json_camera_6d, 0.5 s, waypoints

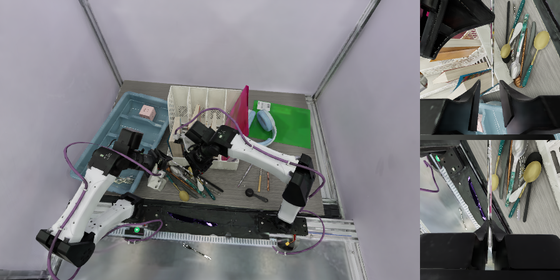R -56 127 830, -51 47 72, 53 -48 70, 4. L -157 87 816, 74 25 62, -45 88 18, 30. Camera 978, 2 -51 -86
{"right": {"position": [-0.056, 0.127, 0.830], "rotation": [-0.678, -0.735, 0.000, 0.527, -0.485, 0.698], "gripper": 0.004}, "left": {"position": [-0.157, 0.087, 0.816], "rotation": [0.496, 0.411, -0.765, -0.448, 0.876, 0.180], "gripper": 0.030}}

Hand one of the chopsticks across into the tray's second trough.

{"right": {"position": [-0.053, 0.125, 0.826], "rotation": [-0.678, -0.735, -0.009, 0.525, -0.492, 0.694], "gripper": 0.000}, "left": {"position": [-0.113, 0.104, 0.856], "rotation": [0.498, 0.404, -0.767, -0.454, 0.875, 0.167], "gripper": 0.030}}
